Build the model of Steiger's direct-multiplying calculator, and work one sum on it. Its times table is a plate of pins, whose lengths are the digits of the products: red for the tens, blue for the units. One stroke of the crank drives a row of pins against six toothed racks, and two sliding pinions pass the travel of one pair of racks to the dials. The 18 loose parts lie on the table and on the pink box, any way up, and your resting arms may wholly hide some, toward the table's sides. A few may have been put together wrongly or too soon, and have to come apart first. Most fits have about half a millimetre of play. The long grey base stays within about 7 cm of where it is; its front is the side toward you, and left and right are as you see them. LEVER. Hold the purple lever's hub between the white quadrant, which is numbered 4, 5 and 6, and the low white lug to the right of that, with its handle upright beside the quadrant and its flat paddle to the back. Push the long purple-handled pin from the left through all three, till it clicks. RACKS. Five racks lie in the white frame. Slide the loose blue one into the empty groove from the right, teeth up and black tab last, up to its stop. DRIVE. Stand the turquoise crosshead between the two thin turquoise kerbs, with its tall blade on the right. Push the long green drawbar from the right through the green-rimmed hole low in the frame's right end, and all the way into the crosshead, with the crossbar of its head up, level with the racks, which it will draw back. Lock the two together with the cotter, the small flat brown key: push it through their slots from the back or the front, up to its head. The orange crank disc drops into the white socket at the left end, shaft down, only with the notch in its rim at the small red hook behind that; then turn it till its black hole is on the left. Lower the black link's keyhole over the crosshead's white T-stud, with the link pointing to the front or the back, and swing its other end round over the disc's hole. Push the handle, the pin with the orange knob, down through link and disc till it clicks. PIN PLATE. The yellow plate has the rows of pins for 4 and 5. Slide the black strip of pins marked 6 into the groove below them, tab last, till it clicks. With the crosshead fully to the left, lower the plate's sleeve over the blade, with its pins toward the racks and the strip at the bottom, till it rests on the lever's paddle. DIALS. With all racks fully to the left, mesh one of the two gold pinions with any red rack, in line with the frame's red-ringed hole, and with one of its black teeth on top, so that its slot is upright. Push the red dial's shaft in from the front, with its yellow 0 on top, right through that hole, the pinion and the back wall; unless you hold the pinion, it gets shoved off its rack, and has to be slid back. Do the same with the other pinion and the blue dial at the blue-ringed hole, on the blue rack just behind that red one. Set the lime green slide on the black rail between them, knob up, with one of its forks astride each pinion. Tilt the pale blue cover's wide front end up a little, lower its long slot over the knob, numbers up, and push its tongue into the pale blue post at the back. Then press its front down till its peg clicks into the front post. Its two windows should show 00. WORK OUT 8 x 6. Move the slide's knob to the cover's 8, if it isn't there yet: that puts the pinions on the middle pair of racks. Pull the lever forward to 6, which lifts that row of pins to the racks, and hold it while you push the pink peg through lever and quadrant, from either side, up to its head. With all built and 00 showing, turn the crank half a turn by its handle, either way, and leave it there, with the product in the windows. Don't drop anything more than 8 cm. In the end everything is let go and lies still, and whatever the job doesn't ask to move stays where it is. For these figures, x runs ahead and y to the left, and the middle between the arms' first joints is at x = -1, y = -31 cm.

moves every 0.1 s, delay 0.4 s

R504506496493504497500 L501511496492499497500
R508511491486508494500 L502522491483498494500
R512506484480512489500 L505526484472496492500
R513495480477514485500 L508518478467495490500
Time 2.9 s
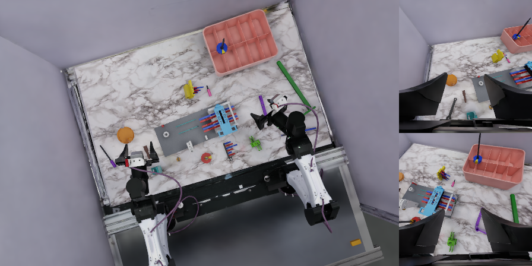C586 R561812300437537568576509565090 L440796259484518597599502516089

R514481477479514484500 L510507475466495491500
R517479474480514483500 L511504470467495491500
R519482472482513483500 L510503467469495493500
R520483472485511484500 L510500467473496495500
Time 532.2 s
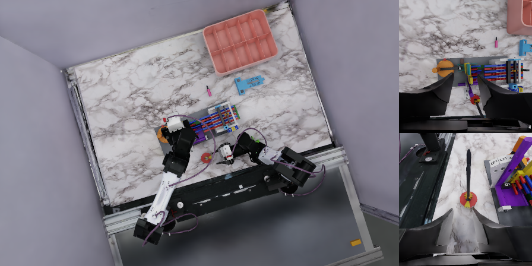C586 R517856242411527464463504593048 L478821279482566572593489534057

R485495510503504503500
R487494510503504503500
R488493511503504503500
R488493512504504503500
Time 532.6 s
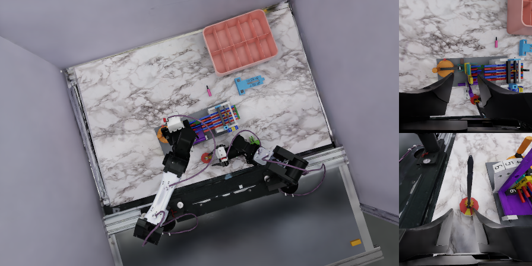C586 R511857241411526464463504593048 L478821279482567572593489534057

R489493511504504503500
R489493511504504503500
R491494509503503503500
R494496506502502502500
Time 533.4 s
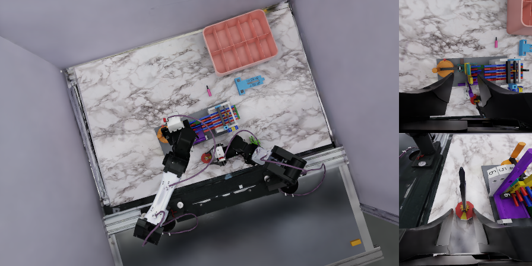C586 R508856242409525467466500594048 L478820279482566572593489534057

hold
R500500499500499500460
R500500499500499500460
R500500499500499500465
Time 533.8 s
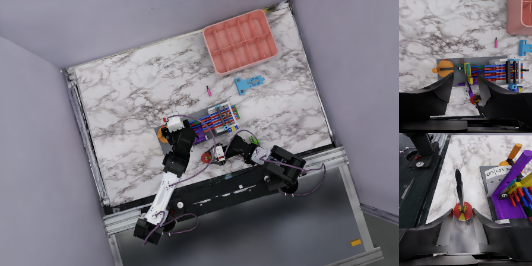C586 R508856243409525468467500594048 L478820279482566573593489534057

R501500499500499499480
R501500499500499499480
R501500499500499499480
hold
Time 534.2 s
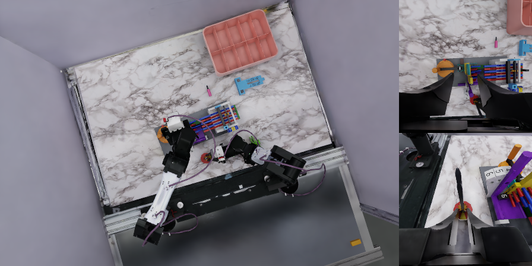C586 R508856243409525468467499594021 L478820279482566573593489534057

hold
hold
hold
hold
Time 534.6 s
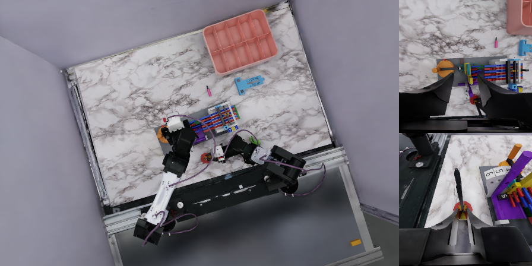C586 R508856243409525468467500594021 L478820279482566573593489534057

hold
hold
hold
hold
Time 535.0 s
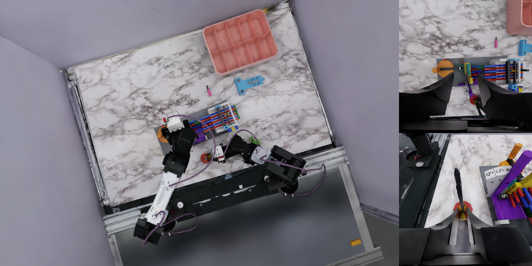C586 R508856243409526468466500594021 L478820279482566573593489534057

R502499499499500500490
R502498499498500499490
R503494499
R503489499498501498490
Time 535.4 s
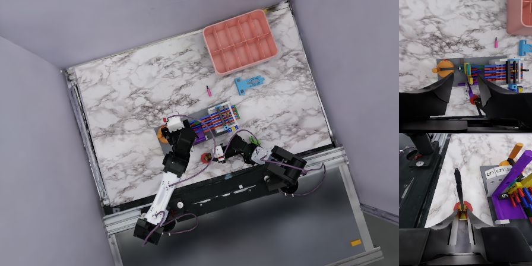C586 R508856243409526467466500594021 L478820279482566573593489534057

R501484500
R500481501499501499490
R498482502500501501490
R497484503501501502490
R497490502
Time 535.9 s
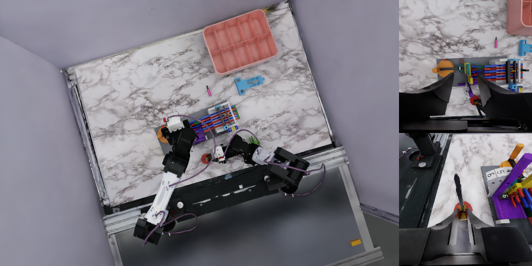C586 R509854242410527467466501594022 L478820279482566573593489534057

R497494503
R497496503
R496497503
R496496503
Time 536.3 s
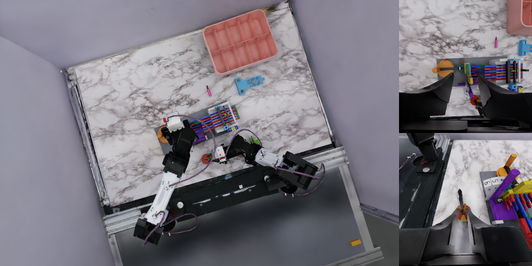C586 R509849242409526467466500594022 L478820279482566573593489534057

R496496503
R497497503
R498498502
R499499502
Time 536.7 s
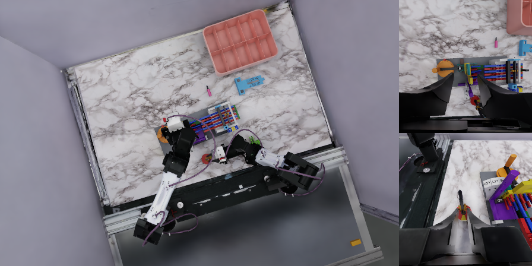C586 R509848242409526467466500594022 L478820279482566573593489534057

R499499501
R499499501
R499499501
R499499501
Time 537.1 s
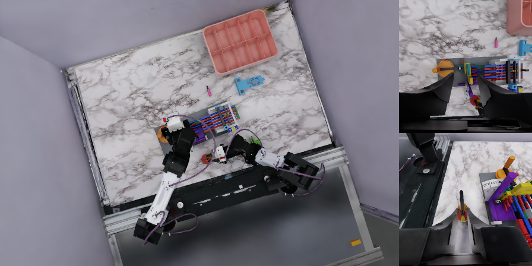C586 R508848243409525467466500594022 L478820279482566573593489534057

R499499502
R499499501
hold
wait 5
R502499499498500498490
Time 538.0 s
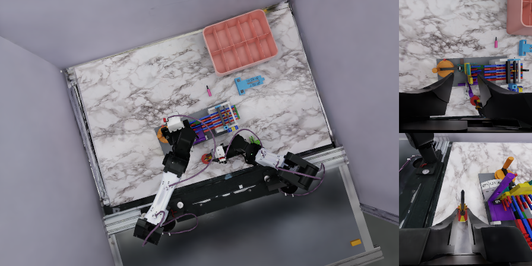C586 R508847243409525468466499594022 L478820279482566573593489534057

R503497498497500496490
R504490498497500496490
R504483498498500496490
R504479498498500496490
R504480498498500495490
R504483498497500495490
R505485497497499494490
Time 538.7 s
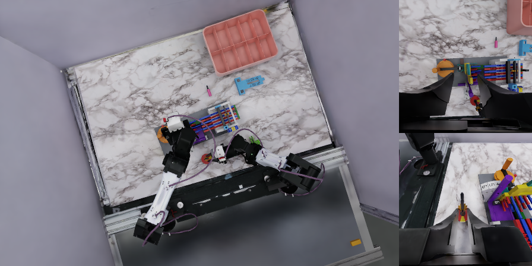C586 R508844243409525468466500594022 L478820279482566573593489534057

R505485497497499495490
R504483497497499496490
R503485498499499497490
R503487499499500498490
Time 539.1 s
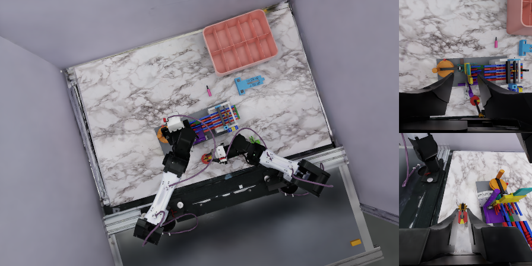C586 R507834243408524468467498594022 L478820279482566573593489534057

R503495498
R504501498498500497490
R503504498498499497490
R503504498498499497490
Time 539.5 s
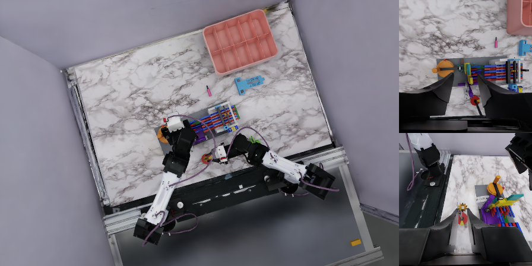C586 R507828244408523468467498594022 L478820279482566573593489534057

R502504498499499497490
R502503499499499497490
R502503499
R502502499
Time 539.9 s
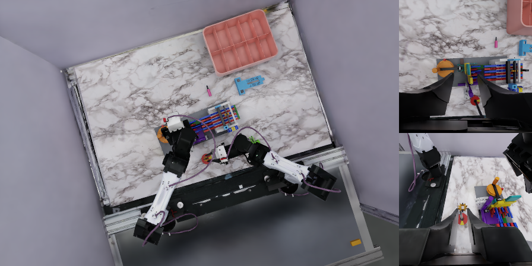C586 R507826244408523468467498594021 L478820279482566573593489534057

R501502499
hold
hold
hold
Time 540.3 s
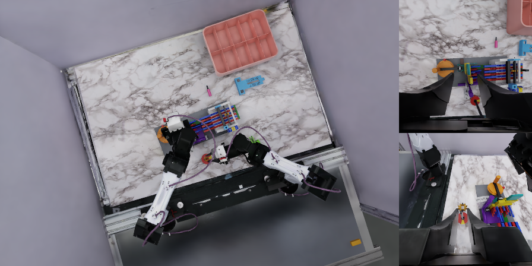C586 R507827243409525468467500594022 L478820279482566573593489534057

hold
R506499502500501497490
R511499505501502493490
R513499509510503486490
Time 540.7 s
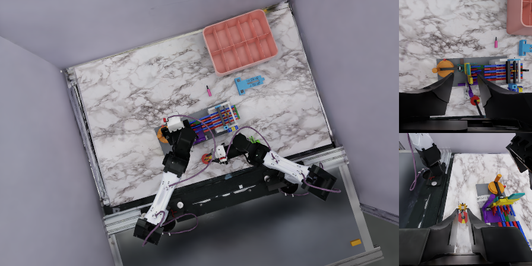C586 R508827243409526467466500594021 L478820279482566573593489534057

R512498514521504481490
R513499516532503476490
R518505515538501471490
R525514513542496468490
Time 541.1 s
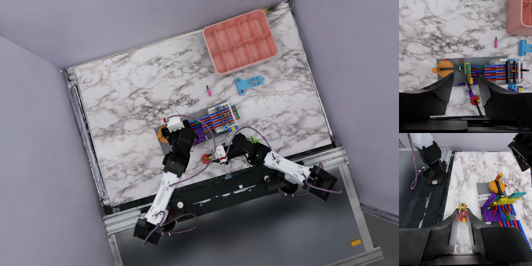C586 R509827243410529467466500594021 L478820279482566573593489534057

R531521516544493467490
R532534518544490467490
R531544519544488467490
R530556519542485467490
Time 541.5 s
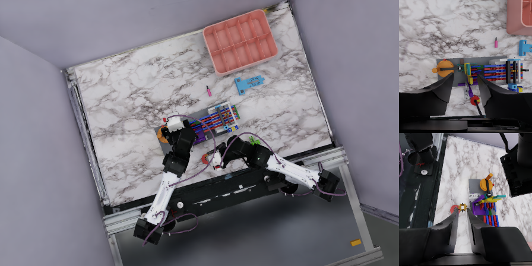C586 R509819246417552480463474589021 L478820279482566573593489534057

R529559519541483468490
R530561517537483470490
R534566514534483470490
R534559512530484472490
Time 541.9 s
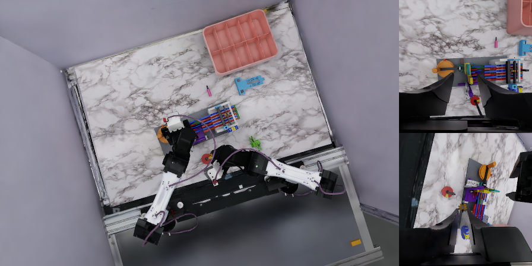C586 R514825248432573494445455571021 L478820279482566573593489534057

R531550512527484475490
R524541511523486481490
R521537510519488484490
R517536508514493488490
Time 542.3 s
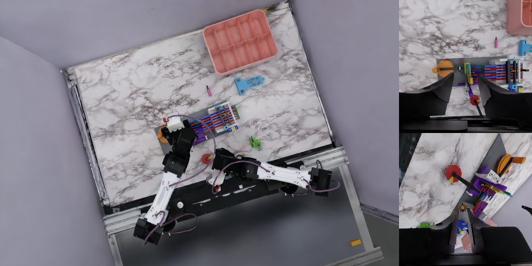C586 R521840249453588509422454542021 L478820279482566573593489534057

R513535506510496492490
R512530505506499494490
R513526504504500494490
R512518504504501495490
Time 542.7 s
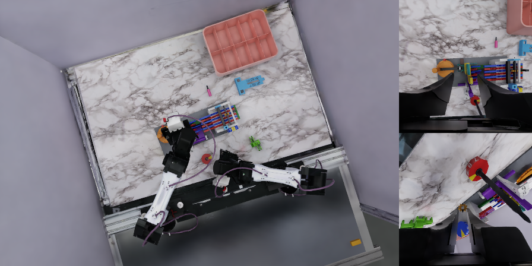C586 R527853250468593520409464520021 L478820279482566573593489534057

R512514504504501496490
R513512504504501495490
R513511503503501495490
R512511503503501495490
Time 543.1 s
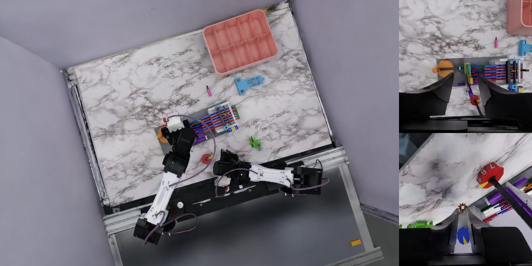C586 R528858251470593521408466517022 L478820279482566573593489534057

R512511503503501495490
R512510503503501496490
R508507502502501497490
R504502502
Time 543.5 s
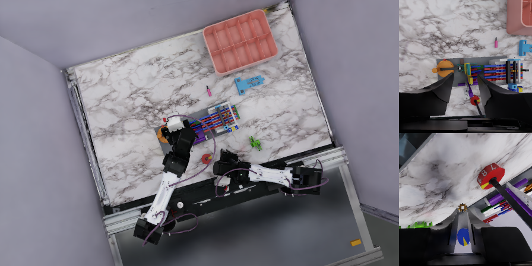C586 R528859251470593522408466517022 L478820279482566573593489534057

hold
hold
hold
hold
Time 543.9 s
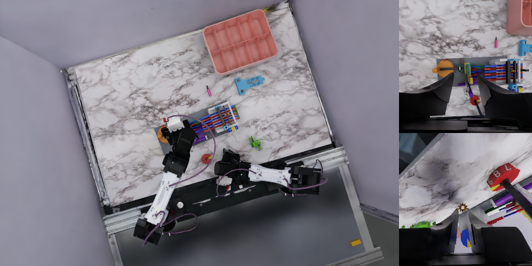C586 R531862251474593524406469517022 L478820279482566573593489534057

R499502500
R499505500
R499505500
R500504499
R501503499
R502502499
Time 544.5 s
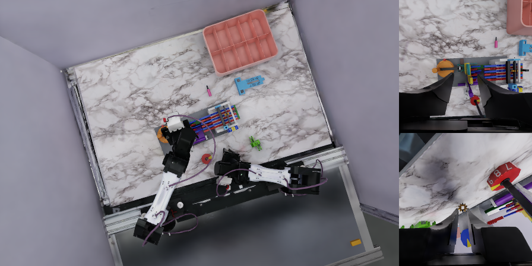C586 R531861252473593525406469517022 L478820279482566573593489534057

R502502499
R502502499
R501502499
R501501500
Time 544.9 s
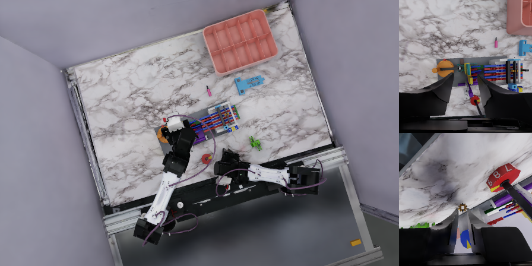C586 R531862252473593525407468517022 L478820279482566573593489534057

hold
R501501500500500500516
R500500502500501500516
R500499502500501500515
hold
R501495499
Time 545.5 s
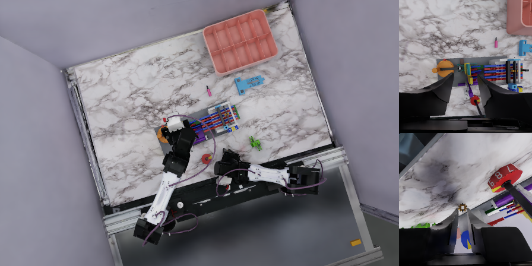C586 R531863252473593525406469517022 L478820279482566573593489534057

R502490497500500500500
R504481495
R507472493
R506468495
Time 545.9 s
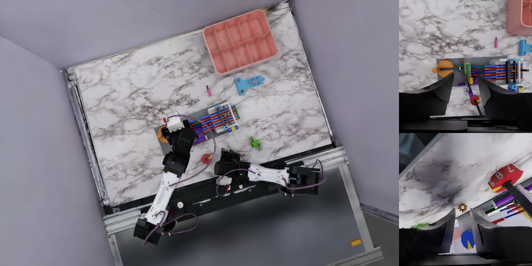C586 R531863252473593525406469516036 L478820279482566573593489534057

R504468496
R502477499
R502484500
R501488501
R498488501
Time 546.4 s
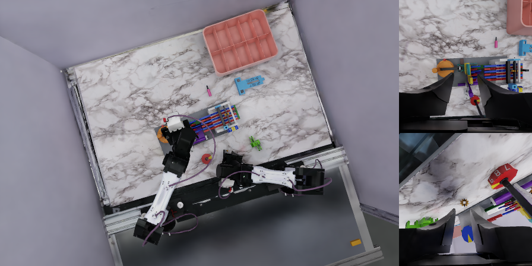C586 R533858249473593524406469515036 L478820279482566573593489534057

R496488501
R495487501
R495489501500501503500
R498492501
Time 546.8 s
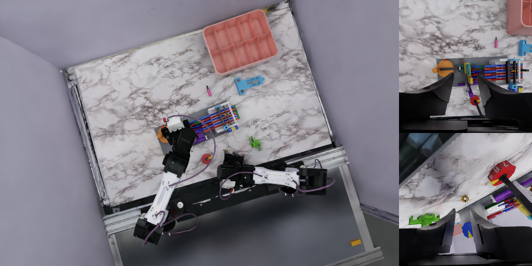C586 R535856249475594524405471515036 L478820279482566573593489534057

R500497501
R501500500
R500501501
hold
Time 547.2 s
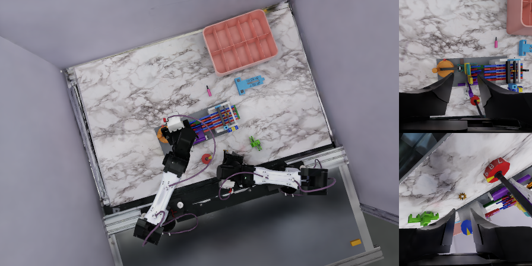C586 R533853249473593525406468516036 L478820279482566573593489534057

hold
R498501498495504502500 L495500497499502500500
R497502496490509504500 L490499494498504501500
R493499492482516508513 L480497490497505501500
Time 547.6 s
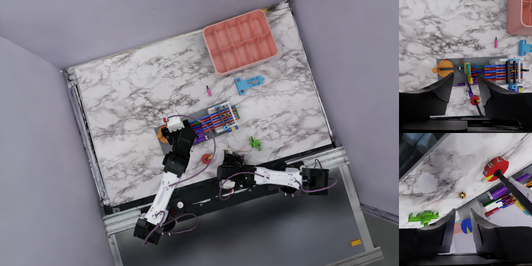C586 R534853249473593525406469517036 L478820279482566573593489534057

R491498488475520511513 L471494485496506502500
R486492486467526514520 L468493481497506501500
R483488483462529516512 L470495478496506502500
R479479483460530518508 L477502479495506502500
R478475483459529518500 L482506480495506502500
R479471483461525517500 L486509483495505501500
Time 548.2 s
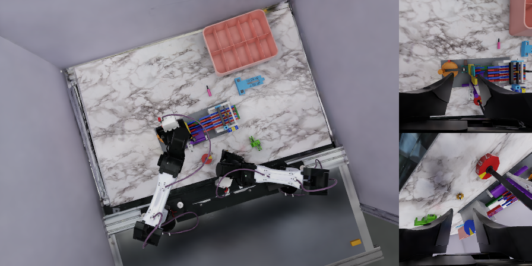C586 R532852249469594517413465534050 L472818278482566572594489534057

R480468485462523516500 L489509484496503501500
R482467485465519514500 L494508488496503500500
R484467487468516514500 L498508490497503500500
R486468489472513513500 L500509491496503500500
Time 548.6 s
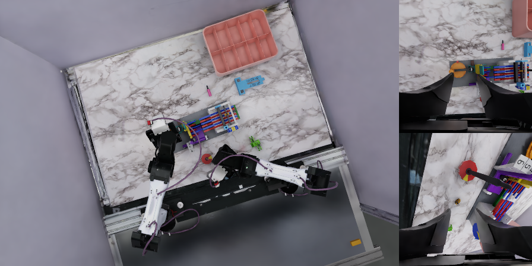C586 R525845248454589496438471573060 L463815275482566573594490532057

R487470491475511512500 L500509491497503500500
R483476492480508511500 L500509491497503500500
R481483493485505510500 L500509491497502500500
R482493491490501507500 L500507493497502500500
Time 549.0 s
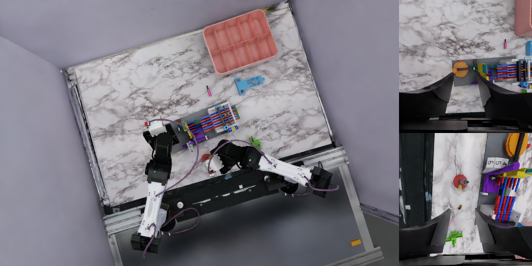C586 R521837247442580484458487590060 L462814274482566573594490532057

R484499491494498506500 L500504496
R486501493496497505500 L500502498
R488500493497497505500
R489500493497497504500
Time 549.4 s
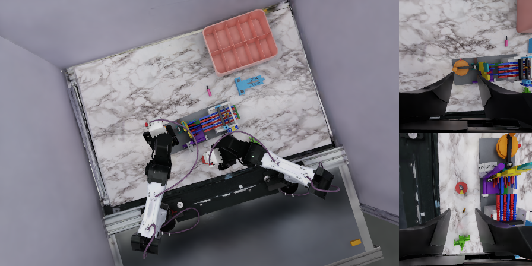C586 R519832247436574480467498595060 L462816272483568571595491531057

R490500493497496504500
R491500493497496504500
R491500493497496504500
R492500494498497504500
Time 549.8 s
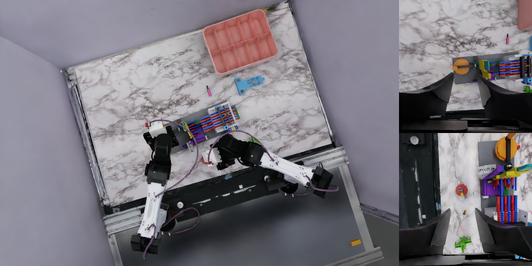C586 R518832247435573480468498595060 L462817272484569571595491530057

R495500495499498502500
R498501497
R501503499
R502503500
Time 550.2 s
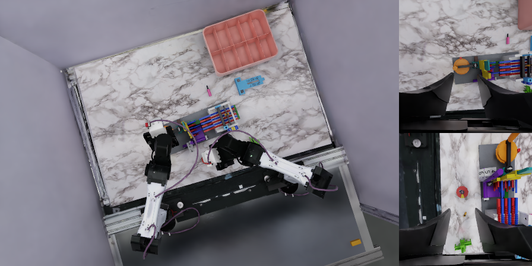C586 R516832246434571477467499594060 L462817271484569571595491530057

R502503500
R503503500
R503503500
R502503500
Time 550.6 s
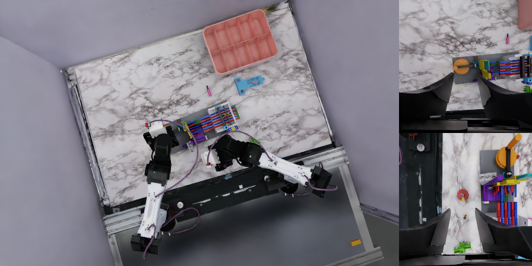C586 R515832245433570476465499594060 L462817271484569571595491530057

R502503500
R502502500
R502502500
R502501501
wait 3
R497503500499500500483
R492505499499500500483
R486509498498500500474
R481512497498500500486
R477513496498500501490
R476511497
